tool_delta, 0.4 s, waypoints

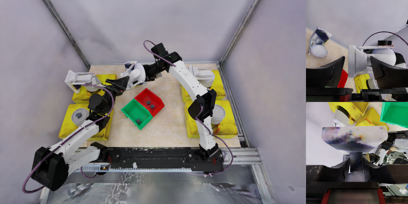R -117 560 471, -82 57 -2, 34 47 -82, 41. L -176 556 455, 27 -18 95, 52 -80 -29, 82. Camera 857, -3 87 49, 100 3 0

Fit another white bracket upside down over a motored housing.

R500500500500500500459 L500500500500500500459
